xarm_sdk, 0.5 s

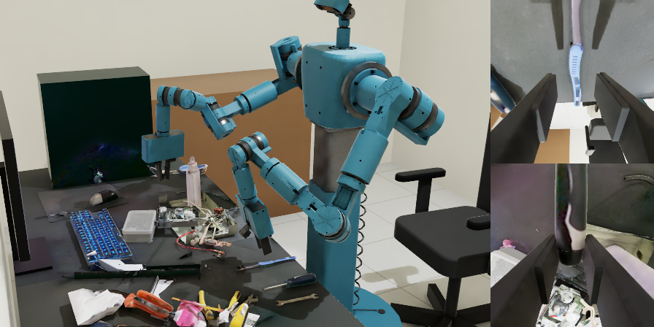R 565 -200 125, 3 -9 -100, -97 -23 0, 20. L 382 293 64, -27 1 -96, 0 -100 -1, 33. Camera 939 1681 863, -32 -88 -34, -94 34 0
right.set_servo_cartesian([565.1, -199.9, 124.8, -179.8, -5.6, -76.6])
right.set_gripper_position(235)
left.set_servo_cartesian([381.7, 292.6, 63.6, -179.5, 15.8, 0.0])
left.set_gripper_position(395)

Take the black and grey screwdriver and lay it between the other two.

right.set_servo_cartesian([543.8, -147.1, 146.6, -179.5, -6.9, -32.3])
right.set_gripper_position(0)
left.set_servo_cartesian([440.7, 216.4, 110.2, -179.6, 10.0, 14.2])
left.set_gripper_position(545)
